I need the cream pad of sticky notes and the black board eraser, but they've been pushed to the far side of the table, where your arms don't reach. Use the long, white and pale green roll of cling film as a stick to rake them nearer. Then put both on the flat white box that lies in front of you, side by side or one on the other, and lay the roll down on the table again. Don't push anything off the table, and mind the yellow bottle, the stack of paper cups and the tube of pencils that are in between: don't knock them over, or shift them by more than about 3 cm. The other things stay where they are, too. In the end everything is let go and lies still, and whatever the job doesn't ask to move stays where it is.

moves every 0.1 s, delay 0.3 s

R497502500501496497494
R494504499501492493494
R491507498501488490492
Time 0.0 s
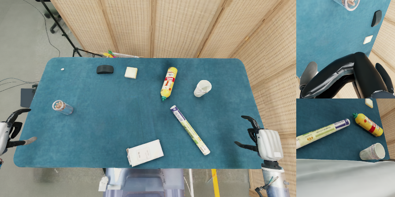C569 R597638268439563548509445583104e611577189 L387624270552571548499445583102e375562190

R490508498502486489494
R489509498502485488492
R488509497502485488494
R488509497502485488492
R488509497502485488494
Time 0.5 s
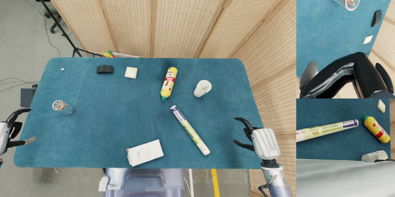C569 R594640268440569541489443581094e610578191 L387624270552571548499445583102e375562190

R488509498502484488491
R488509498502484488494
R488508498502485488492
R487508497501485488494
R488509497502485487492
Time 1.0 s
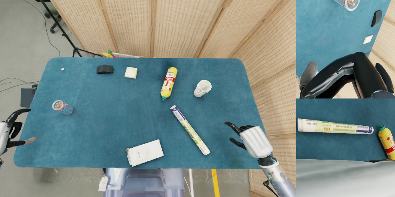C569 R588644267449581527452447570076e608582196 L387624270552571548499445583102e375562190

R489509497502485488494
R488509497501484488492
R488509498502484488494
R488510498502485488494
R488511497502485488500
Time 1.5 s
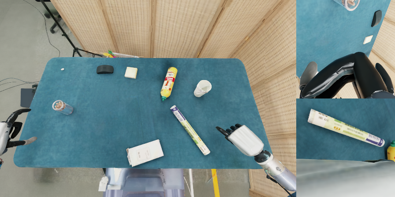C569 R583648267462591519425458551061e606584202 L387624270552571548499445583102e375562190

R489512497501484488500
R489513497501484488500
R488514497502485487500
R488514496502485487500
R490514496501485488500
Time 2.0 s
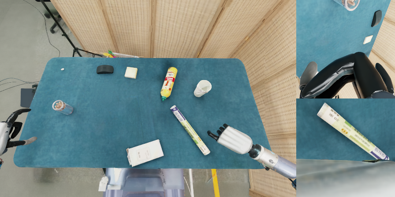C569 R577653266479597515407476526053e602584209 L387624270552571548499445583102e375562190

R490514497501485488500
R490515498501485487500
R490515497501485487500
R491514497502485487500
R491514497501485488500
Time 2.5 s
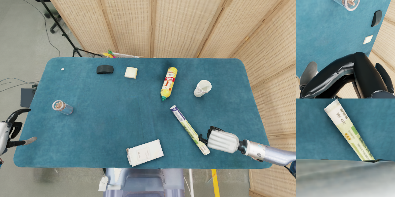C569 R571660265497599516400497498053e598581218 L387624270552571548499445583102e375562190

R491514497501486487500
R490515497502485487500
R496509497500491492500
R497507499500493493500
R496509498501491492500
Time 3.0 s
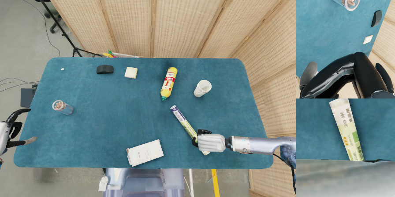C569 R565667264514597522406520472053e592575227 L387624270552571548499445583102e375562190

R495508498501491492500
R499506498500495495500
R499505499500496496500
R498506498501495495500
R496506497501493495500
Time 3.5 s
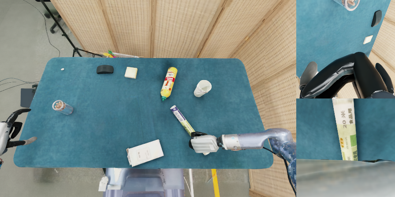C569 R562671264522594526414532459053e587571232 L387624270552571548499445583102e375562190

R498506498500493494500
R497506499500494494500
R498504498500497497500
R501502498
R502501498
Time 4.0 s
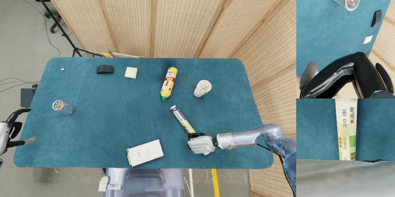C569 R561673264527591530422539451053e584569235 L387624270552571548499445583102e375562190

R502501498
R502501499
hold
hold
hold
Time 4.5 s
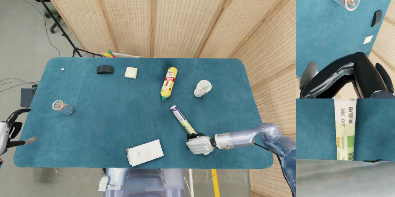C569 R560674263528591531423540450053e583569235 L387624270552571548499445583102e375562190

hold
R503508501
R505515503
R506519503
R506520503
R504516502
R502511501
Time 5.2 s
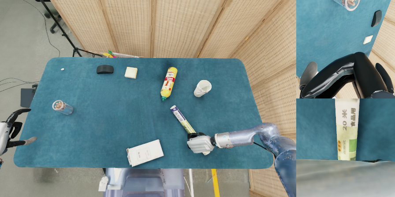C569 R562678265529591531424541450053e583574235 L387624270552571548499445583102e375562190

R500505501500500501460
R499501499500500500460
R499500499500500500469
R499499500500500500469
R500499501500500500469
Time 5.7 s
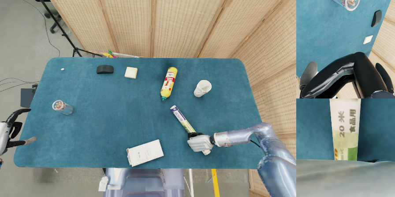C569 R564684266528591531423541450035e582584232 L387624270552571548499445583102e375562190

R500490501
R499482501
R500473502
R501468502
R501479502
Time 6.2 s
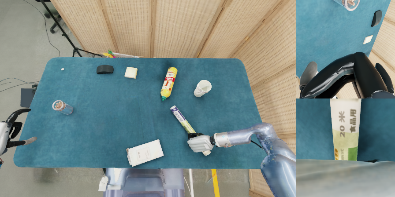C569 R564682265528591530423540450035e583581233 L387624270552571548499445583102e375562190

R501493502
hold
hold
hold
R492489505500501501490
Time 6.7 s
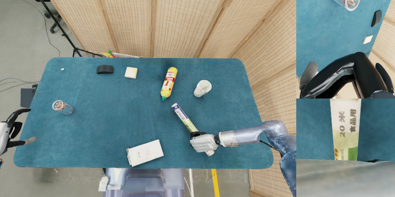C569 R564673265528591530423541450035e583569235 L387624270552571548499445583102e375562190

R484479509500503501490
R475479515501505501490
R470484517500506501490
R471487515500506501490
R470491515501506502490
R467494516500507502490
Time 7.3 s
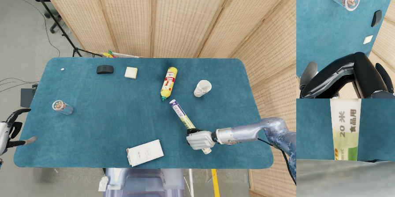C569 R557667269530591528421540454035e581562237 L387624270552571548499445583102e375562190

R464495517500508502490
R477496511501504501490
R477498510500504501490
R471500514499506501490
R462499517500507503490
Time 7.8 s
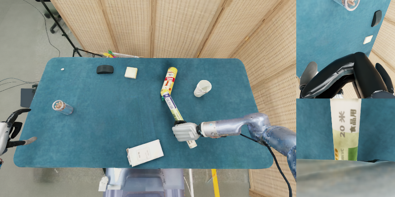C569 R543663276531592524415539463035e574556240 L387624270552571548499445583102e375562190

R464505516500507502490
R466510516500507502490
R466511516500506502490
R467512516500506502490
R467513516500506502490
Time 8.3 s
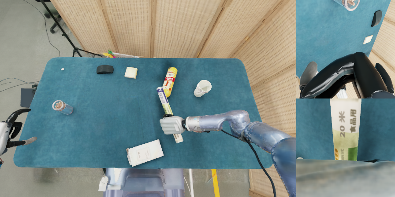C569 R531664282533592520412537472035e568556242 L387624270552571548499445583102e375562190

R468515516499506501490
R478509510500503501490
R480509509500502501490
R479512511500504501490
R478512511500504501490
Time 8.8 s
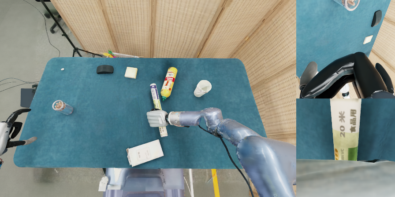C569 R515672290534593515408536482035e558566245 L387624270552571548499445583102e375562190

R481510508500504502490
R486510506
R491511503
R494509502
R496508501499501500490
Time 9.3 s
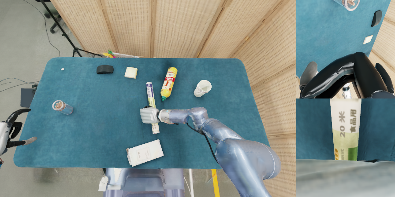C569 R506677295533593513407535488035e552573245 L387624270552571548499445583102e375562190

R497508500
R497507500
R497507500
R497507501
R498504500
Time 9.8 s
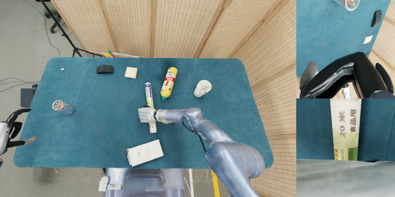C569 R504681296533594512407534489035e549579244 L387624270552571548499445583102e375562190

R499502499
R500502498
R500502498
R500502498
R500501498
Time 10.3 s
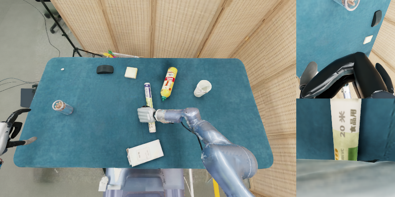C569 R503683297533594513407534489035e548582243 L387624270552571548499445583102e375562190

R500501498
R500501498
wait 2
R500500499500501500521 L512504501501503504495
R500500500500501500521 L525508501502505508495
R497492501500501500516 L535511502503507509492
R494483501501500500505 L536511502503508510493
R494482502 L530509501503507508500
R500479501 L530509501503507507493
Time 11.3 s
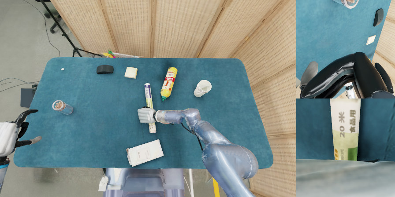C569 R503684296534594511407535489044e549580244 L393626270547575547508444582097e375564191

R505476498 L533511502503507509493
R505476499 L532509502503507509500
R513477496 L531509501502507508493
R522477492 L531511501502507509493
R527476492 L533511501502507509500
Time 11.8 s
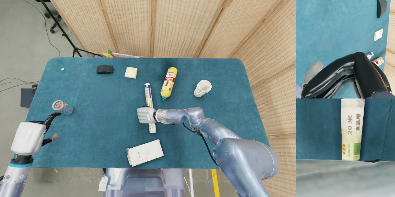C569 R504674294534593512407535489045e552569245 L409631271538580546528442577085e377572194

R527477492 L532510501502507508493
R527478491 L531510501502507508492
R529480490 L530511501502507508500
R521486494 L522507500501505505500
R523489493 L522507500502505506493
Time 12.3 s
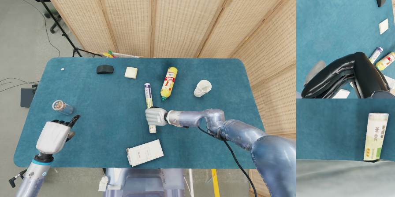C569 R515664289533594512407535489045e561557244 L424636272529584546547446570073e379579199

R528487489 L526509501503506508493
R535487488 L531511501502507509500
R523490493 L521507500501505506500
R523492492 L522507500501505505495
R529492489 L525510501502505508495
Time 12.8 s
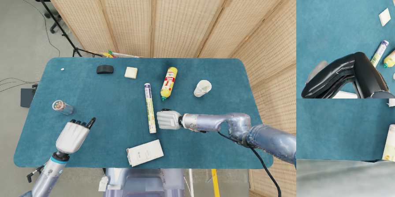C569 R528657284533594512407534489045e570549240 L437641273521586547561451562064e382584203

R536492488 L530513501502506509500
R525494492 L521509501501505505500
R524494492 L521509501501505505500
R529492489 L525512502503505509500
R536492487 L530514501502506509500
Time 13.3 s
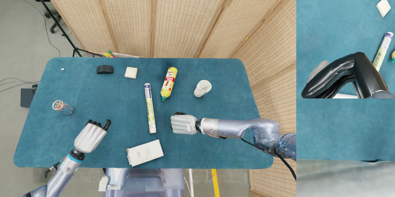C569 R541653280533594512407534490045e577545236 L448645273513586549572458555060e385588207

R525494492 L520510501501505505500
R525494492 L520510501501505506500
R529492490 L525513502502505509500
R536492488 L530515501502506508500
R524493492 L520510501501504505500
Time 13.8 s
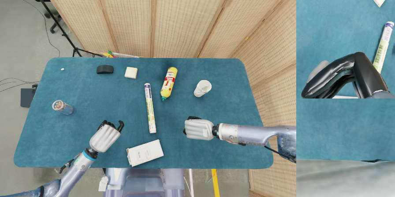C569 R555650274533594512407534489045e583542231 L460651274506586551582467546060e390593212

R525494492 L520510501501505506500
R529492490 L525513502503506509500
R536492488 L530515501503506509500
R524494492 L521510501501504505500
R511497497 L522511501501505506500
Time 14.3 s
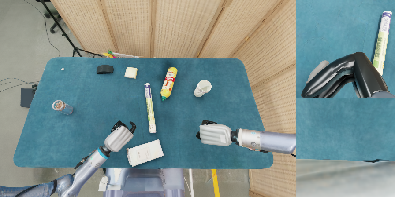C569 R569646268533594512407534489046e588542226 L472657275499584554590477537060e396597217

R502498500 L528514502503506510500
R501499501 L532515501502507510500
R501499501 L531516501501506509500
L531516502502506510500
R502499501 L530515500502506509500
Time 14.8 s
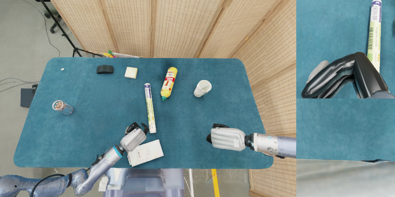C569 R576644265533594512407534490046e591542224 L485664276492581558596490527060e405601222

R501500501 L519509500501504505500
L515507500500503504500
L514507502501503505500
L515507500501503504500
L512506500501503504500
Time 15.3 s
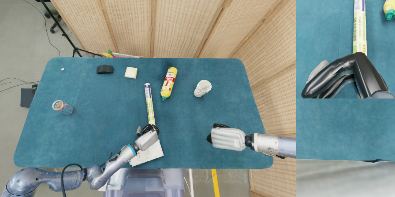C569 R577644266533594512407534490046e591542224 L498670276486577562598504518060e415605226

L510505500501502503500
L508504501501502502500
L508504500500502502500
L507503500
L507503500500501502500
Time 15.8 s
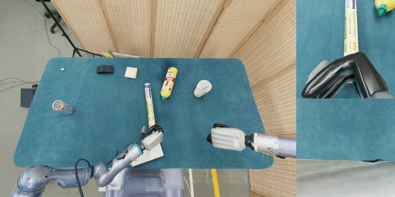C569 R577644266533594512407535490046e591542224 L504673277483575564599510513060e420606227

L506503501501501503500e509498506
L504502500e507498505
hold
hold
hold
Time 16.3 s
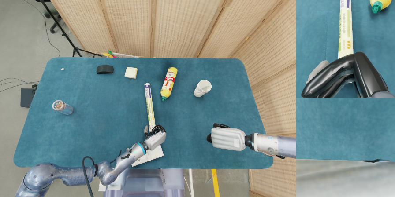C569 R577644266533594512407535490046e591542224 L507675277482574565598514511060e423606229

L499508500
L498516499
L499520498
L498521498
L498516498
L499510498
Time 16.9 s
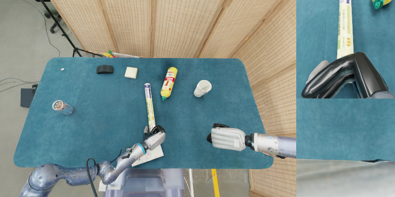C569 R577644266533594512407535490046e591542224 L507678277482574565598514512060e425607228

L500505499500500499460
L500501499500500500460
L500500499500500500469
L500500500500500500469
L499500501500500500469
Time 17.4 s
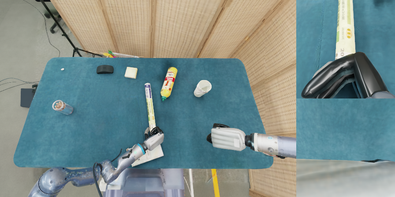C569 R577644266533594512407535490046e591542224 L506685276482574565598514511035e429610226

L499491501
L500482500
L500473501
L499470502
L498481503
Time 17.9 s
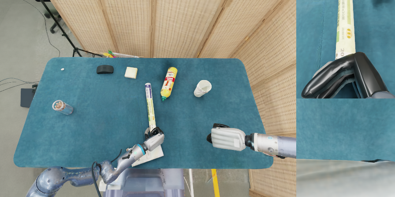C569 R577644266533594512407535490046e591542224 L506683276482573566598514511035e428609226

L498495502e500495505
Le503497504
hold
L500498501
hold
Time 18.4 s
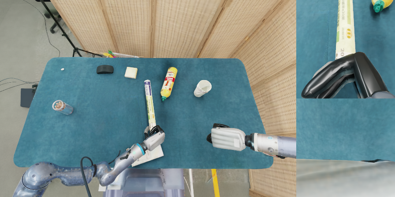C569 R577644266533594512407535490046e591542224 L506675276482574565598514511035e423605230

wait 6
L502493505498498496490
L503487510496496491490
L503479517495494487490
L503475520495494486490
L502472523495494485490
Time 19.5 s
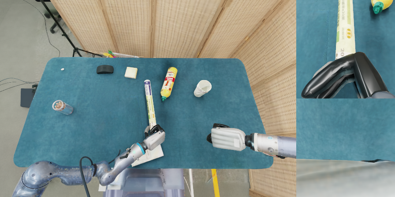C569 R577644266533594512407535490046e591542224 L506673277484576562599510513035e422604230

L501471523494494484490
L498471524494493484490
L497470525494493484490
L495471526494493484490
L493470527494493485490
